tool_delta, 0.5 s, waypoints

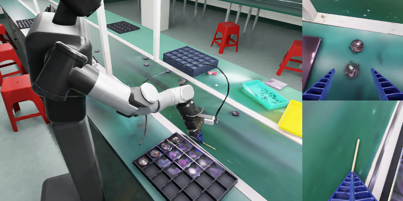R 256 782 706, 50 83 -24, -44 0 -90, 3. L -337 714 1118, 45 74 50, 74 0 -67, 75. Camera 788, 0 60 80, 100 0 0

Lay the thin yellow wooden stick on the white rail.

R505494454500499499497 L500500500500500500501
